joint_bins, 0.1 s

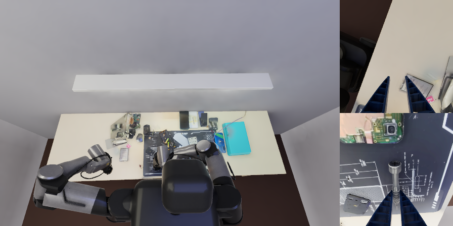R joints -70 -13 96 -83 124 -52 -78, 231 124 14, 2 26 -97, -100 6 0, 11. L joints -82 100 -119 -125 -109 -49 106, 197 417 126, -7 15 -99, 90 44 0, 26. Camera 61 28 1272, 42 -2 -91, -1 -100 2

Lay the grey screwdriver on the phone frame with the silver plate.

128 128 128 128 128 128 128 0 128 128 128 128 128 128 128 67
